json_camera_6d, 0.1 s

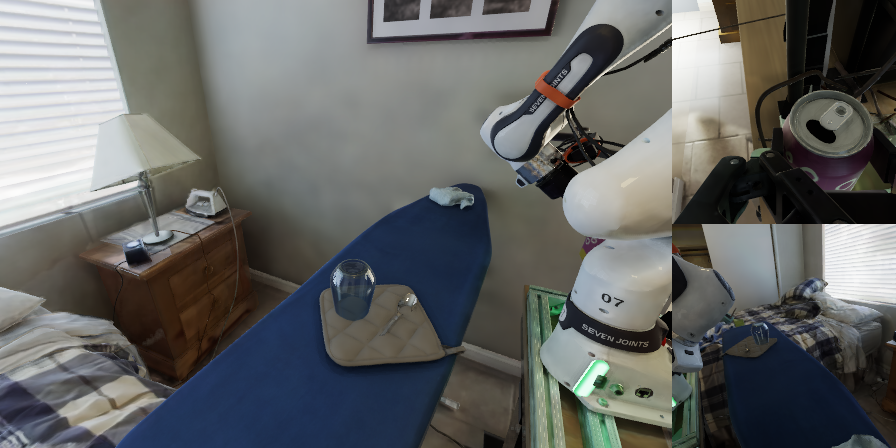R 588 4 698, 66 73 -19, -61 38 -69, 63. Camera 435, -2 -90 -43
{"arm": {"position": [0.588, 0.004, 0.698], "rotation": [0.433, -0.575, -0.695, -0.615, 0.375, -0.694], "gripper": 0.063}}

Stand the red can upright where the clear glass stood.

{"arm": {"position": [0.545, -0.012, 0.711], "rotation": [0.419, -0.602, -0.680, -0.621, 0.356, -0.698], "gripper": 0.024}}
